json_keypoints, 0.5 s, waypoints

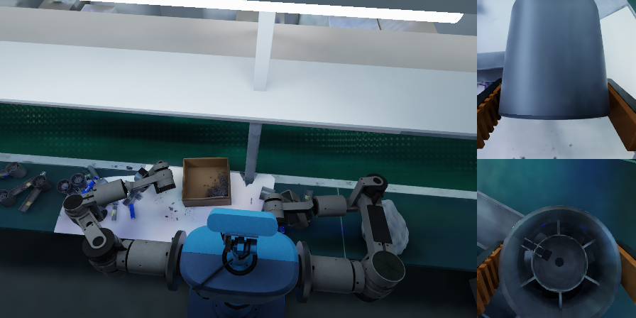R 277 -253 91, 16 -55 -82, -96 -28 0, 60. L 389 451 59, 21 46 -86, 88 -48 -4, 60. Camera -178 -2 1203, 54 4 -84, 9 -100 1
{"right": {"points": [257.6, -187.6, 189.8, 315.6, -241.8, 91.3, 238.5, -264.3, 91.0]}, "left": {"points": [363.8, 395.0, 162.4, 424.4, 431.6, 57.6, 354.3, 469.7, 60.7]}}

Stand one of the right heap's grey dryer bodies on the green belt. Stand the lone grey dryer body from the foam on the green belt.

{"right": {"points": [357.3, -225.9, 223.4, 411.0, -265.5, 117.0, 340.6, -290.1, 116.7]}, "left": {"points": [421.8, 478.8, 205.4, 477.6, 464.0, 93.8, 404.7, 456.7, 83.0]}}
